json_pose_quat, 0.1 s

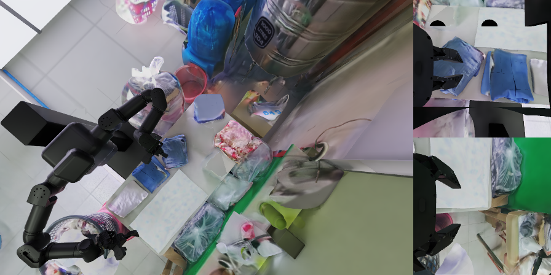R 525 -342 145, 51 -9 -86, -4 -100 8, 107. L 280 244 102, 24 -5 -97, -97 -5 -23, 39. Camera 534 429 1438, -6 9 -99, 77 64 1
{"right": {"position": [0.525, -0.342, 0.145], "rotation": [0.046, 0.964, -0.009, 0.263], "gripper": 0.107}, "left": {"position": [0.280, 0.244, 0.102], "rotation": [0.066, -0.716, 0.687, -0.102], "gripper": 0.039}}

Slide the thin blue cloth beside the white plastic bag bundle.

{"right": {"rotation": [0.045, 0.964, -0.009, 0.262]}, "left": {"position": [0.283, 0.314, 0.107], "rotation": [0.072, -0.784, 0.608, -0.103], "gripper": 0.040}}
